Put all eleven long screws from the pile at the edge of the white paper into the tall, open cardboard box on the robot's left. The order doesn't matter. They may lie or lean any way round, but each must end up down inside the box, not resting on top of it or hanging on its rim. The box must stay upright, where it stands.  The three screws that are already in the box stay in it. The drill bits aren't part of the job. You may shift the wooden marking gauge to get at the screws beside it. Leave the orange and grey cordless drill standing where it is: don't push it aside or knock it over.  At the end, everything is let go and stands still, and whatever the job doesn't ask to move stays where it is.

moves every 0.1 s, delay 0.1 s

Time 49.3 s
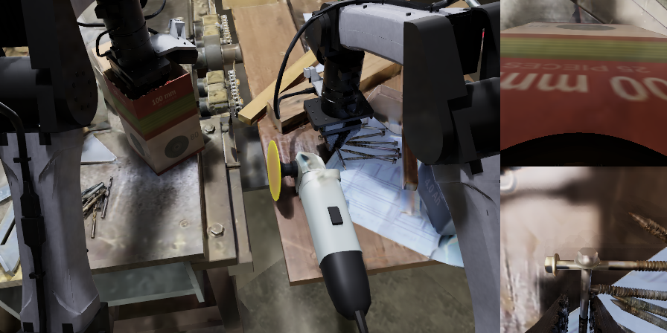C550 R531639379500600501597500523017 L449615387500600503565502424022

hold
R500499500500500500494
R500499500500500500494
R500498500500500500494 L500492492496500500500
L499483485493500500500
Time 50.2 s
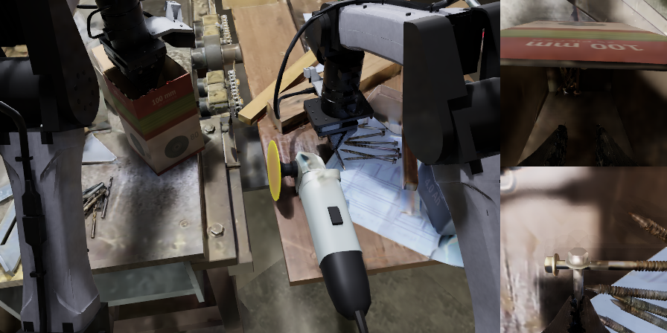C550 R531639379500600501597500523004 L450606386502600503565501424022

R512478493496500499500 L531439522532491477500
R516466491495500499497 L537439530539489475500
R517453493496502499497 L542448525538490473509
R519446494498505499497 L545455522535490472509
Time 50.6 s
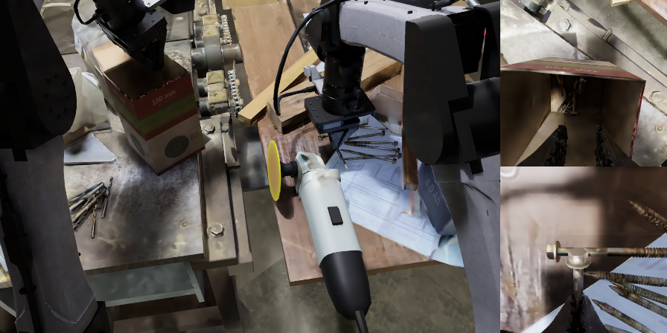C550 R531636378501600498597500523004 L456594388517595525570506429023

R514441496500513503497 L548457516534492471506
R508438497502520506497 L549455513534494470500
R492440505506528513497 L550453511537495470500
R477443512509534520497 L551450513540496471500
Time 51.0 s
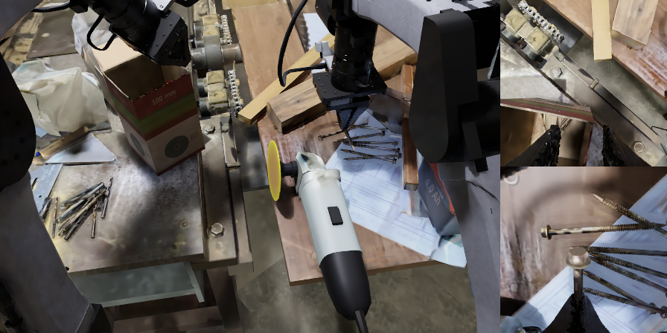C550 R533625380499600499599501514004 L468592386533582546577505436031

R469446510508537524497 L554452514543496472500
R465444512508539526497 L557452515546496472500
R464441513507539526497 L555452505545496470500
R466441513506539525497 L550448497544496468500
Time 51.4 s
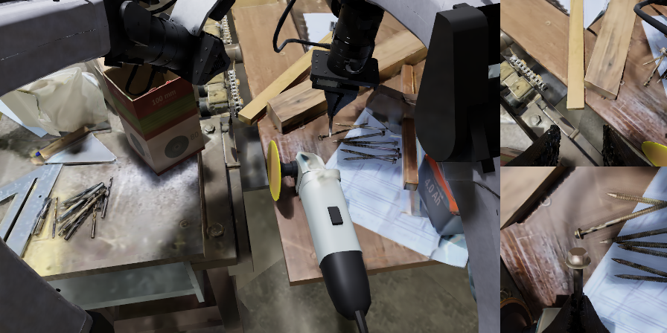C550 R527619381484599504597516481004 L484593383547560564578505438031

R460439511503535528497 L543448484540497468500
R454435510503531532497 L539449474538498469500
R465440506504525524497 L531462486527498476500
R480446504505520515497 L524474504516497483500
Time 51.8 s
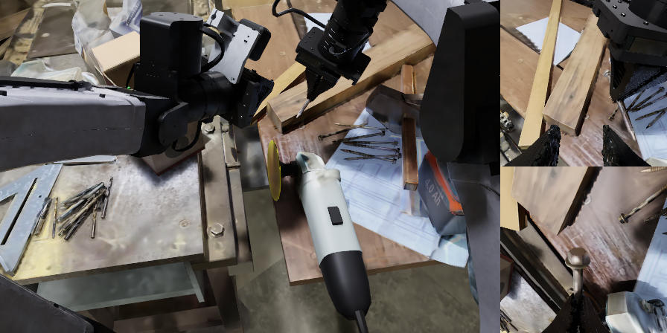C550 R517611382468594510580533450004 L500598374559536572577503436031

R491456502505513509497 L515487514506496490500
R495465502505508506497 L511509513497497496500
R495470502505505506497 L507498509500498496500
R495471502506503505497 L505485508503498495500
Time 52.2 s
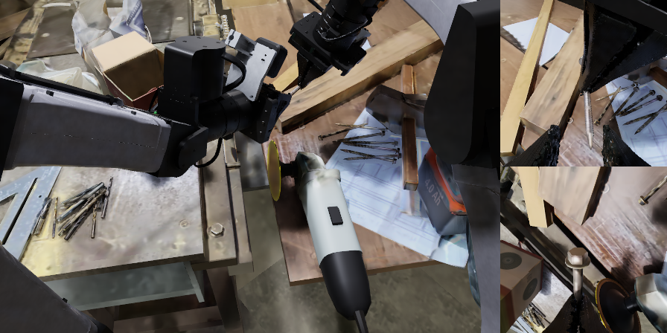C550 R515606383464592514571537440004 L505604374560536571577499436031

R495471502506502505497 L502477507506498494500
R496471502506501505497 L502476507506498494500
R496473502506500505497 L502477506506498494500
R496477502506500504497 L502477506506498494500
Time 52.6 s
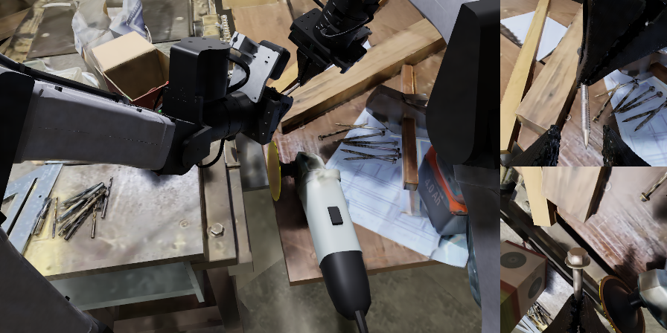C550 R514603382463592515569538439004 L506605374560537571577499436031

R498485503504500502497 L502478506506498494500
R499494504 L502479505506498495500
R499501503 L502481504506499496500
R500506501 L501484503506499497500
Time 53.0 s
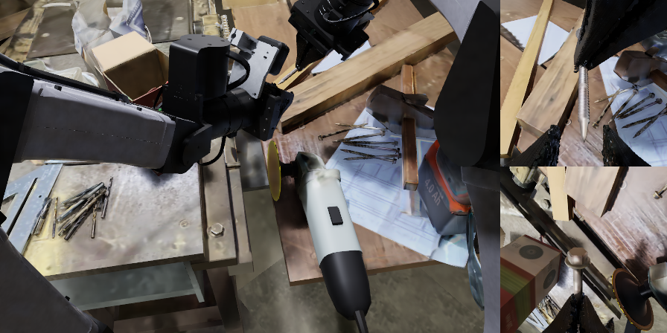C550 R513597383460589520568544441004 L506603375560535572578497437031

R500508500 L500488502504500498500
R500507500 L500491501503500499500
R500507500 L500495499
R501507500 L500497499
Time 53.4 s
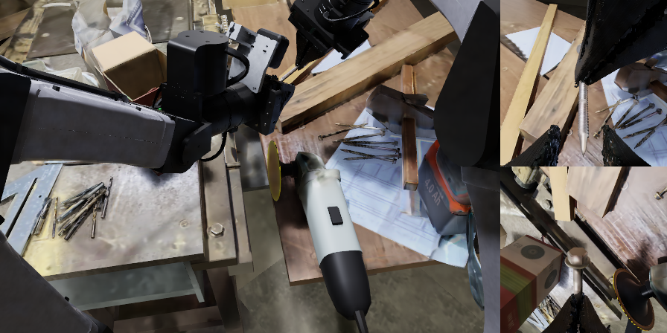C550 R513597383460589520568544441004 L506600376560531574578498437031

R500508500
R501508500
R500508500 L500503500
R501507499 L500502500
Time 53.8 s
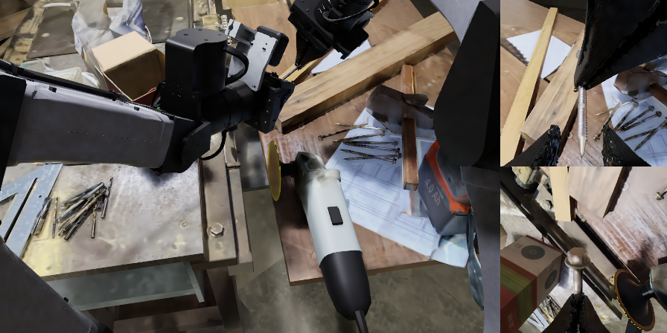C550 R513597383460589520568544441004 L506599376560530574578498437031

R501504499 L500502499
L500502500
L500503500
L500502500
L500502500
L500502500
L500502500
L500501500500500500469
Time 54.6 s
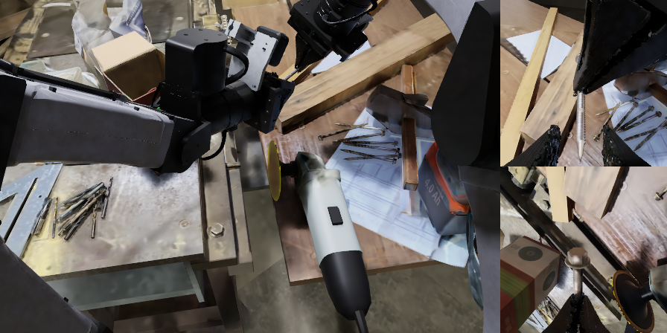C550 R513598383460590519568543441004 L506599376560530574578498437031

R500500499 L500501500500500500469
R500500500500500500514 L500501500500500500487
R500500500500500500511
R500500501500500500508
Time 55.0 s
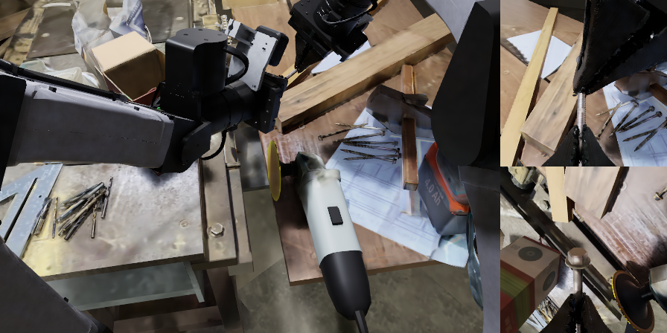C550 R513598383460590519568543440011 L506599376560530574578498438004

hold
hold
hold
R511487503504500501500 L496501493499501500497
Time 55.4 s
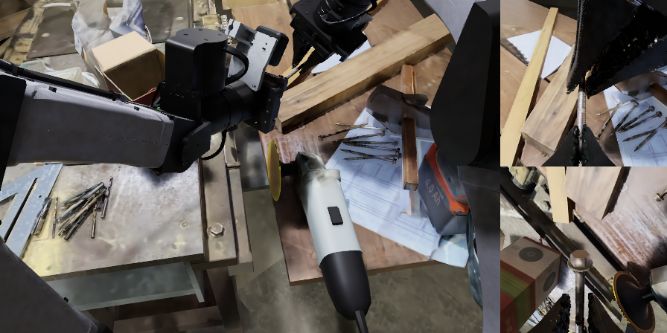C550 R513598384460590520568543440015 L506599376560530574578498438004

R521475506508500503500 L491502486499502501497
R520475506508500503500 L479513475493502506497
R516476504507500503500 L469527463485503512497
R511480501511487497500 L461538468471501522497
R516485507520477490500 L456547474458500530497
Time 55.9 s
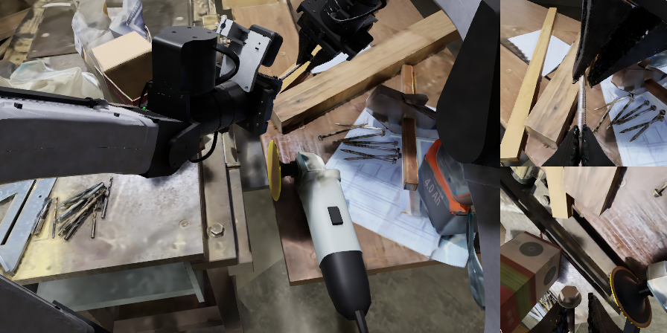C550 R514598383456588517568545441015 L503597371560534573577499437004

R522492511524469485500 L456534478455500532497
R520498509523465483500 L458517475457502530497
R517502508521462483500 L453511463458504529497
R515506507520461483500 L447507454458505529497
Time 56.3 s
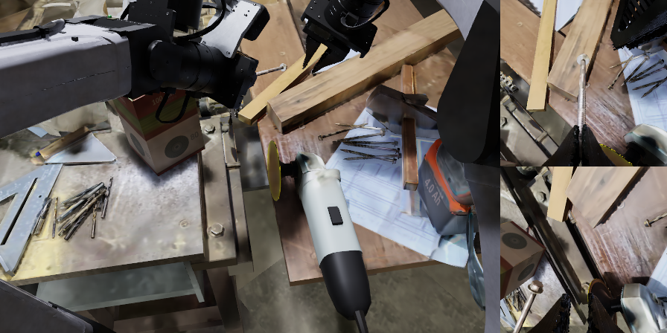C550 R518598384462590519585543470015 L493592372547564560579500438004

R514510507518459483500 L440498452461505527497
R513514506516459483500 L436489452464506525497
R512518506514458483500 L433488462471506521497
R511519505513458483500 L433490472477506519497
